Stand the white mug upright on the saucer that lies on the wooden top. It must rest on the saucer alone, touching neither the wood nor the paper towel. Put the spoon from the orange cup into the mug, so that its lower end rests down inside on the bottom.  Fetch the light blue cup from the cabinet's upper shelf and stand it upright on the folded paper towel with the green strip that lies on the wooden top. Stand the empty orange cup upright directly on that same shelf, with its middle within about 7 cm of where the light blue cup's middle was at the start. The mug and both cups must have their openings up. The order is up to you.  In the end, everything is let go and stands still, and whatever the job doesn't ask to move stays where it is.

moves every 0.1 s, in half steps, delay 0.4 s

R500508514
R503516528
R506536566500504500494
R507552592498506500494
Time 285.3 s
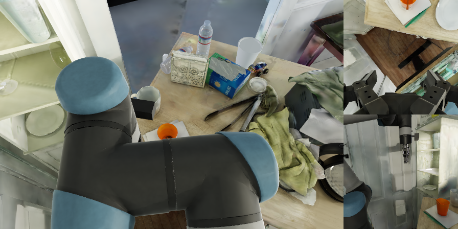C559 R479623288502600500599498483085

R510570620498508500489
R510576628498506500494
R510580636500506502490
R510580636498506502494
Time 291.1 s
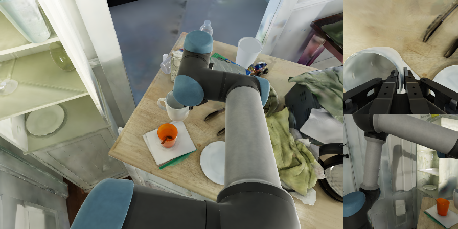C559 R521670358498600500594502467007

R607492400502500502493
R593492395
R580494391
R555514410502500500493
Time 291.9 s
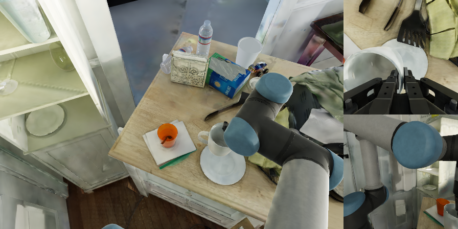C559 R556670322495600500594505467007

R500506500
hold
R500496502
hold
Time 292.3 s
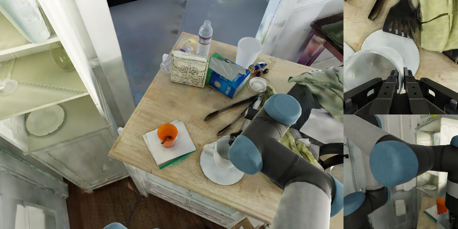C559 R559678318495600501594505468007

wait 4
R502510500
R504522498
R504530496
R502528496
R500520498
R500516498
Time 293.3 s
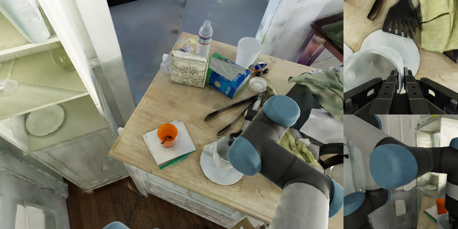C559 R559680318495600501594505467007

R500510498
R500510496
R498508496
R498508496
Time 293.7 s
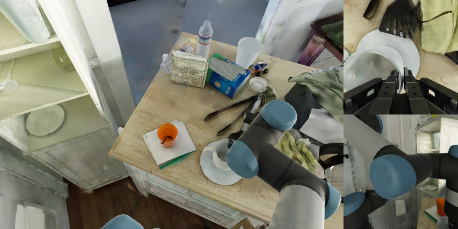C559 R559682318496600502594505467007

R500506498
R500506498
R500504498
hold
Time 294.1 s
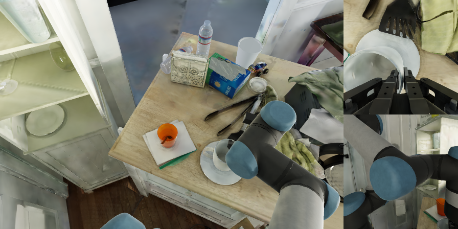C559 R559683318496600502594505467007

hold
R500500498500500502527
R500500498500500502527
R500500498500500502527
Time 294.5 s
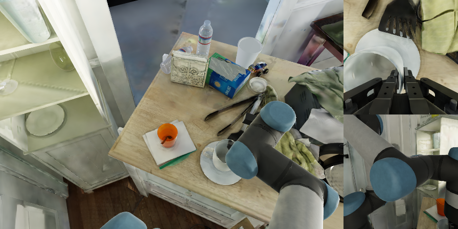C559 R559683318495600501594505467007

R500500500500500500516
hold
hold
hold
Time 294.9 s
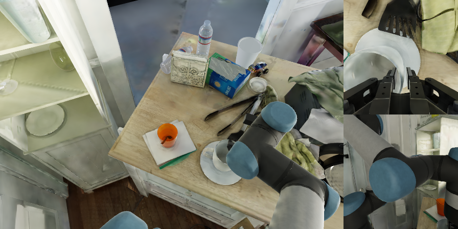C559 R559684317495600501594506467032

R500482500
R500466500
R494432502
R488410504502500498500
R454416508508498496500
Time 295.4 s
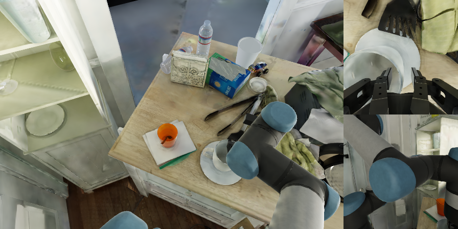C559 R559683317494600501594506467034

R424438511512498494500
R382462514518496491500
R362468517520496491500
R344476517522494489500
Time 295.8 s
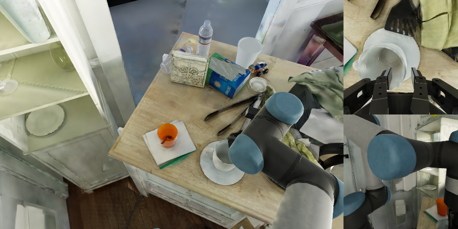C559 R557670318495600502594505468034

R342476517522494491500
R340486515522494489500
R340494515522496491500
R352514515522496489500
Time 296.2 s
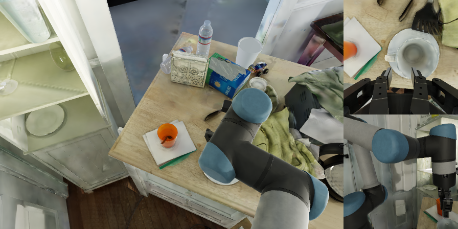C559 R533665320500599513596504471034

R364528512520496491500
R402532509514496494500
R432524506508498498500
R472512503
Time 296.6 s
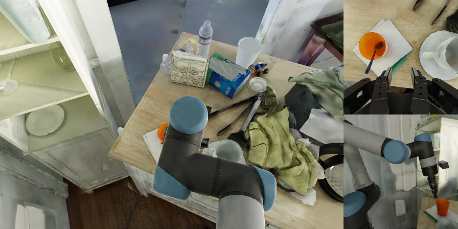C559 R502664324506596528597501474034

R488506500
hold
hold
hold
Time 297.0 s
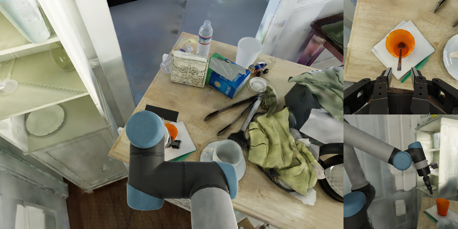C559 R491668325508594533597501476034

R502510504
R504520508
R506538514
R507548516
R504542514
R502530510
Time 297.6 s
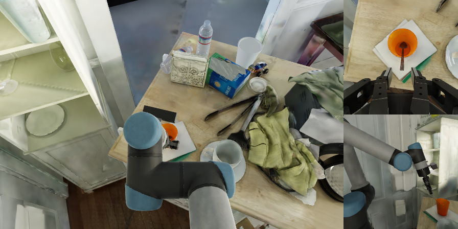C559 R491669325508594533597500476034

R502514506
R502508504
hold
hold
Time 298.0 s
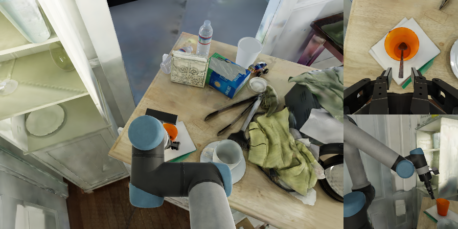C559 R492676328508594533597500476034

R500502500500500500466
R500502500500500500466
R500502500500500500467
R500500500500500500482
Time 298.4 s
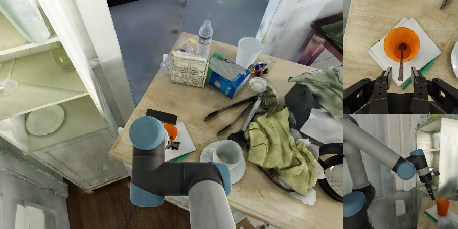C559 R492677328508594533597500476034

R500500500500500500492
R500500500500500500492
R500482498500500500492
R498466496
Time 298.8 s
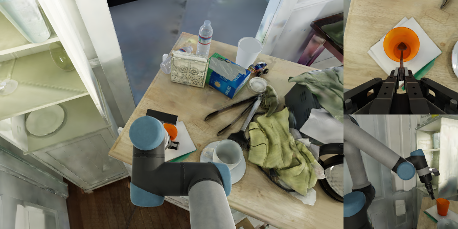C559 R492678328508594533597500476008

R498420488
R495386484
R499356480
R505354478500500500492
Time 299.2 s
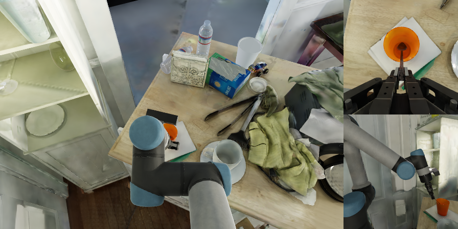C559 R492675327508594533597500476008

R543382477494502502492
R579410475486502504492
R623450476480504505492
R641466473476504507492
